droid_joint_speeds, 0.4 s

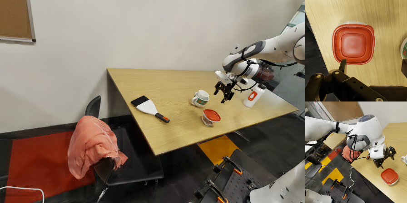R joints -14 29 -31 -110 22 135 63, 455 -429 197, 1 1 -100, 85 -53 0, 87. Camera 287 632 671, 43 -70 -57, -69 -66 28

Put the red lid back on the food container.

[-0.04, -0.02, 0.04, -0.01, -0.02, 0.02, 0.01, 0.01]
